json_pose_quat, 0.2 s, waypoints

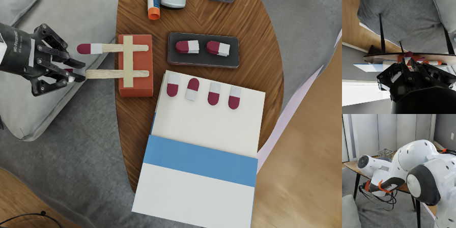R 526 -286 49, 11 -62 -77, 99 17 1, 25. Camera 299 -480 629, 27 0 -96, 10 -99 3
{"arm": {"position": [0.526, -0.286, 0.049], "rotation": [0.259, 0.608, 0.719, -0.213], "gripper": 0.025}}

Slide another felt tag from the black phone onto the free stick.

{"arm": {"position": [0.527, -0.290, 0.049], "rotation": [0.258, 0.609, 0.719, -0.212], "gripper": 0.000}}
